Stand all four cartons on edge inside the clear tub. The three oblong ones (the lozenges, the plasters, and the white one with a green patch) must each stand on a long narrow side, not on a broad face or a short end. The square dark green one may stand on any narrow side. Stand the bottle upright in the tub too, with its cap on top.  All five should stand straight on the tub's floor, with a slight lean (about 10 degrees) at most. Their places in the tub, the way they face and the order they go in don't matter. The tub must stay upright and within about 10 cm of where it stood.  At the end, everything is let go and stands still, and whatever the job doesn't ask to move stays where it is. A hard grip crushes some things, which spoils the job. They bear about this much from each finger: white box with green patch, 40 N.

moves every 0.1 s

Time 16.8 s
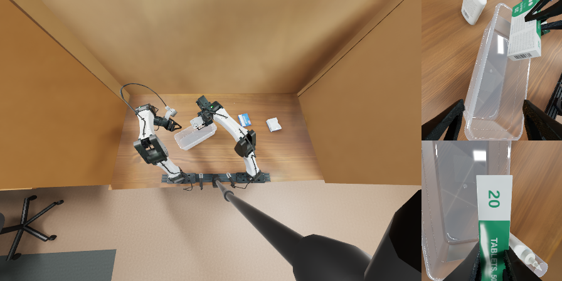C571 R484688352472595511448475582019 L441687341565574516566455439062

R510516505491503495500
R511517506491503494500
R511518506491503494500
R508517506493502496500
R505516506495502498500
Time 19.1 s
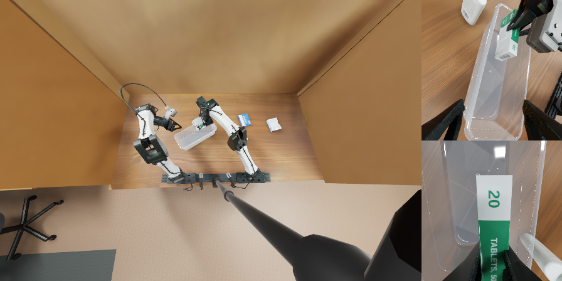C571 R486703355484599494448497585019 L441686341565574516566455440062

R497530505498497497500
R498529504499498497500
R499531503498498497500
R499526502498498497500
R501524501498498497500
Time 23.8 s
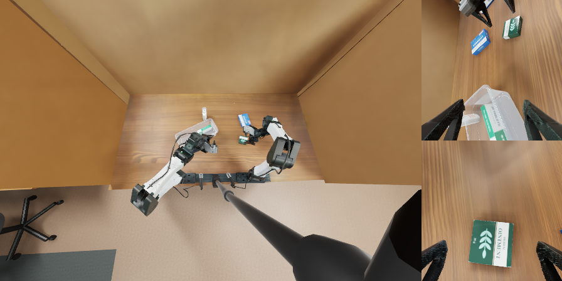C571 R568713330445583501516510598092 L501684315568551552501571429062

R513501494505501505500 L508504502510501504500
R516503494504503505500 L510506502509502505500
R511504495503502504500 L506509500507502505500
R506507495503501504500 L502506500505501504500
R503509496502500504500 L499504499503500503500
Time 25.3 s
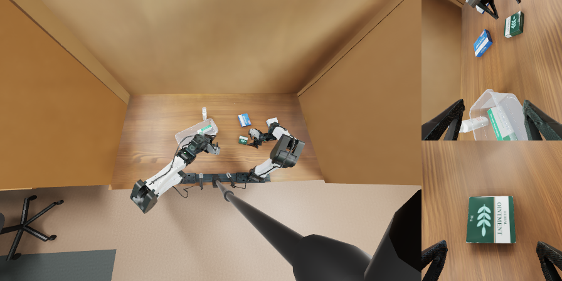C571 R576719327439579508525510596092 L504685315567550555495577436062

R497499498
R498499499
R499498500
R500498501
R500498501
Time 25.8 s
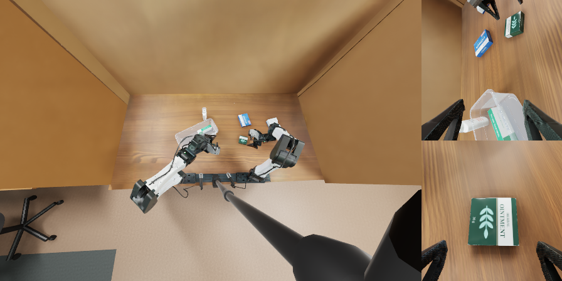C571 R576720327437578508524509597092 L504685315568549555495577436062

R500498501
R500498500
R501498500
R501497501
R501498501
R500498501
hold
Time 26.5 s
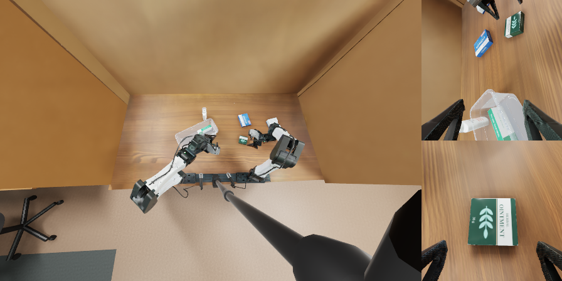C571 R576719327438578509524508597092 L504685315568549555495577436062

hold
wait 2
R495505500499500500491
R490510500498500501491
R486517499497500501493
R483521498496500502500
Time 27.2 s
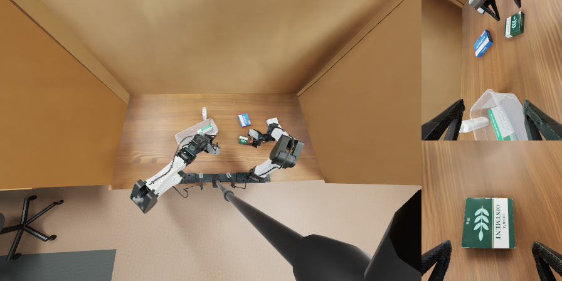C571 R575721328439578512523504597083 L504685315568549555495577436062

R484522497495501502500
R485523496493501503500
R487520494492501503500
R488518494493501503500
R490514494494501503500
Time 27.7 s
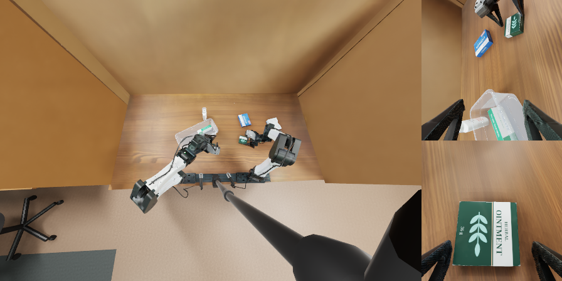C571 R572726329439579512524504597082 L504685315568549555495577436062

R491512494494501503500
R496511495495501502491
R500509496496501502491
R500509495496501502482
R498509495496500502482
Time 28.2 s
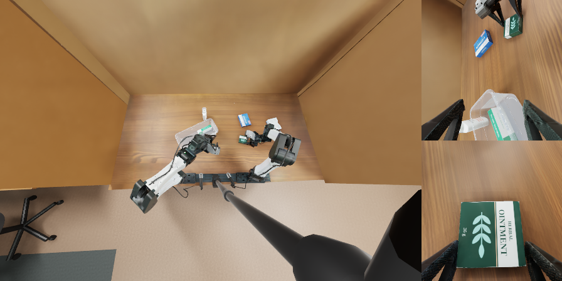C571 R572726329439578512524504597065 L504685315568549555495577436062

R498509495496500502482
R498510495495500502482
R498510495495500502491
R498510495496500502491
R496490501497499500491
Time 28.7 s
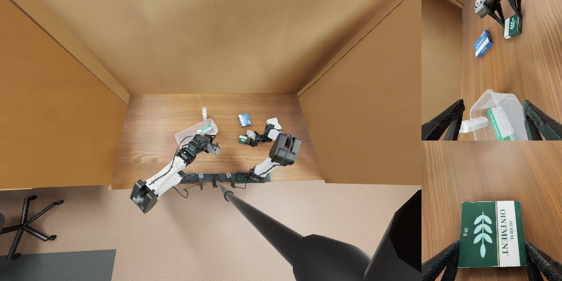C571 R572726329438577512525505597064 L504685315568549555495577436062

R494471506498499497490
R487464507496501496490
R481459510496503494490
R473462506492506495490
R469467503489508496490
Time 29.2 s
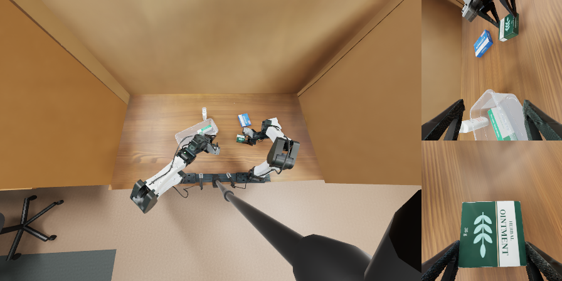C571 R564716328439579503525516596064 L504685315568549555495577436062

R468472501486510497490
R468474499485511498490
R468475499485512498490
R467473499485512498490
R467471500485512498490
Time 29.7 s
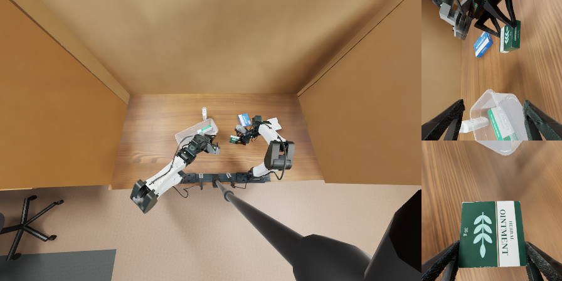C571 R549710324439579489533538587064 L504685315568549555495577436062

R466470501486512498490
R466470502486511498490
R465469501486511499490
R475476504491509499490
R476480503491508500490
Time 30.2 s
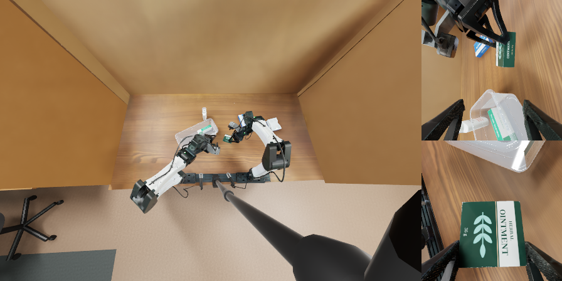C571 R538702323440578480542551575064 L504685315568549555495577436062

R476481501490507500490
R474481501490506501490
R480485502493505501490
R483487502494505501490
R484487501494504501490
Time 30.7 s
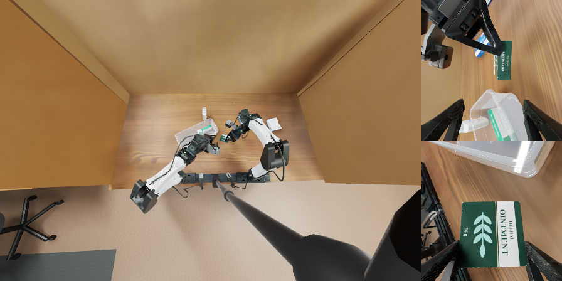C571 R532698322439576476546558567064 L504685315568549555495577436062

R483487501495504501490
R484487502496503501490
R485488502496503501490
R485488502496502502490
R485488502496502502490
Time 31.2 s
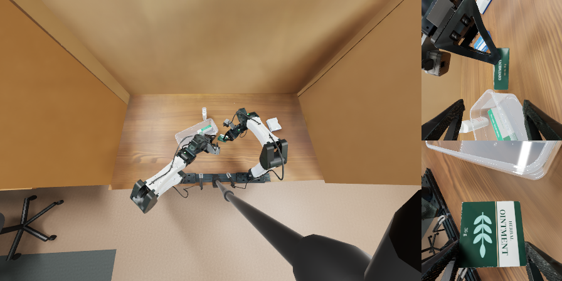C571 R528696321439575473548562562064 L504685315568549555495577436062

R487489502497502502490
R489490502
R491491502
R492492502
R493492502
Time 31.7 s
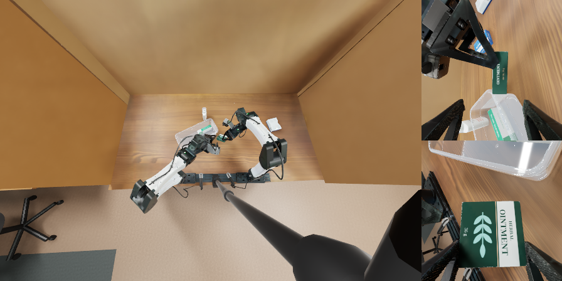C571 R527695321438574473549563560064 L504685315568549555495577436062

R493492502
R494494502
R497497501
hold
hold
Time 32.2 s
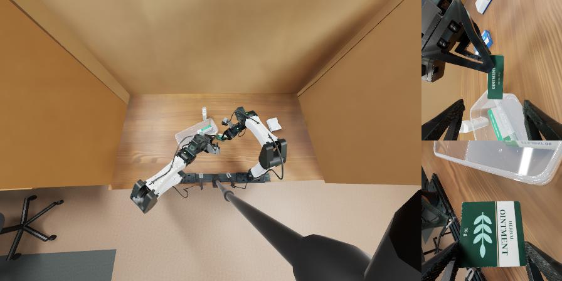C571 R525694322437573473548564560064 L504685315568549555495577436062

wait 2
L503505503500498500500
L507510505499497500500
L509516507497497502500
L508521508496496503500
L514511516499496501500
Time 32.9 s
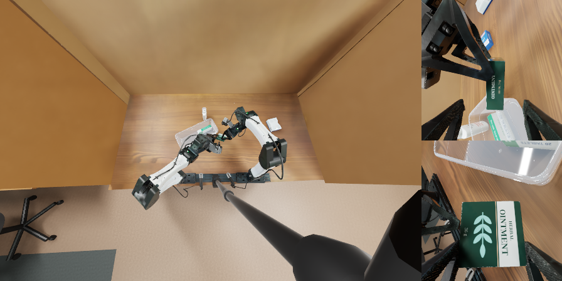C571 R525694322437573473548564560064 L508688318568548555496578437062

L521501522502496499500
L520503521501497499491
L519499521502497498491
L514497516501497499485
L511497512501497499488
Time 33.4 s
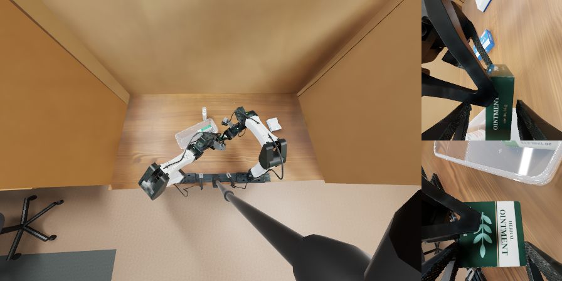C571 R525694322437573473548564560064 L513692323567548556497578437045

L505501506501498501482
L500508502500499503485
L499507501499499503482
L499506501500499503482
L499505502500499502484
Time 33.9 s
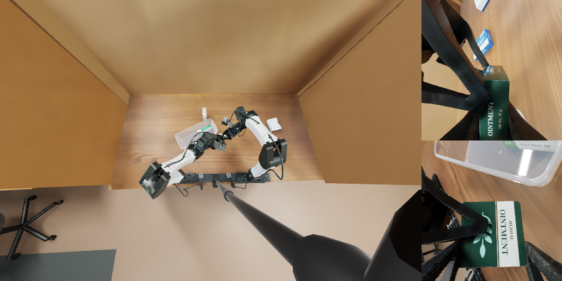C571 R525693322437573473548564560064 L514693323567549556496577437022

R500501498 L499504502500499502485
R500501498 L499505502500499502491
L500505502500499502491
R500501498499499499518 L499504502500499502491
R500501498499499500518 L500504502
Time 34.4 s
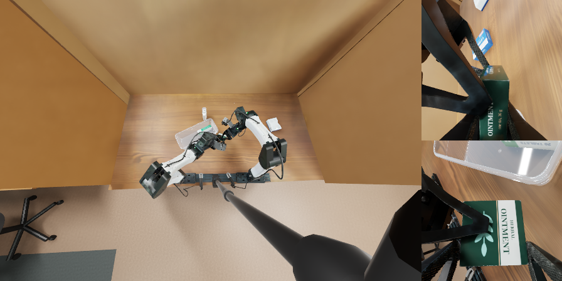C571 R525693322438573473549564560074 L514694323566550556496577437022

R500500499500500500512 L500502501
hold
L501497500
L501497499
R510493501503500500500 L501497499
R520485501505501500500 L501497500
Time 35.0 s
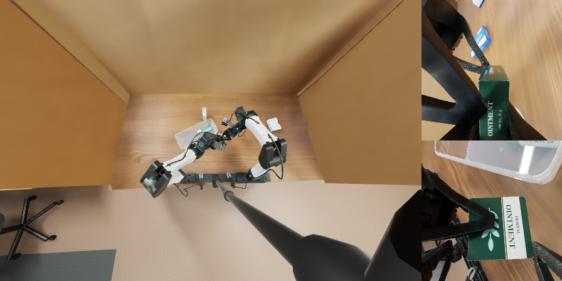C571 R525693321438573471549565559080 L514695323565551556495577436022

R529482499507500499500 L501497500
R536480500509500499500 L500497501
R534489504511501497500 L492485504498496497490
R532501509512503496500 L483473508496492496490
R529508508510504495500 L481461512497491493490
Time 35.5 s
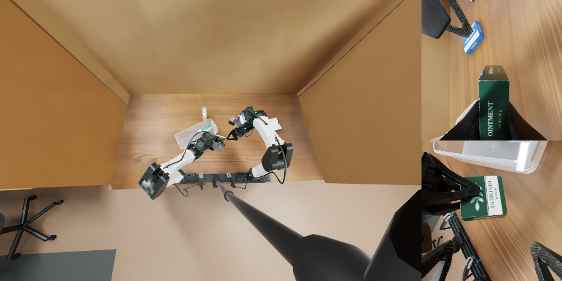C571 R536690321437574477552562559080 L510695322562556555494573432022

R529512511509506494508 L477460515496488493490
R528512517510508493508 L472474509491488497490
R529512521511510492508 L468484505488488499490
R530512521511512492505 L468484507488488499490
R531512520510513492500 L468480508489487498490
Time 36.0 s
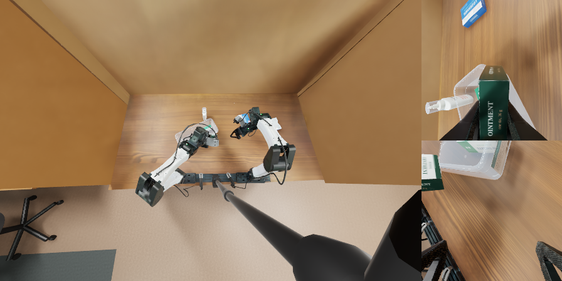C571 R544696329439579494561551560091 L495691324549568554503561421022

R532512520510514491500 L469479509489487497490
R532513520509514491500 L468480509490487497490
R533513520509515491500 L468481509490487497490
R534514520509516491500 L467483508489487498490
R535513520509516491500 L467486509489487498490
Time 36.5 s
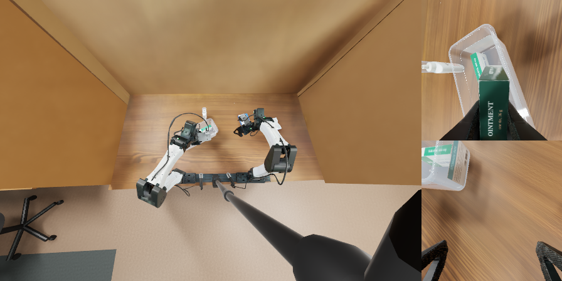C571 R554702338446583515574538556091 L479687325535580548517545412022

R535513520509516491500 L467490510488486499490
R536512520510516492500 L467494509487487499490
R536514519509516492500 L466495509488487499490
R536514518508517492500 L465496510489487499490
R535516519508517491500 L465497509489487499490
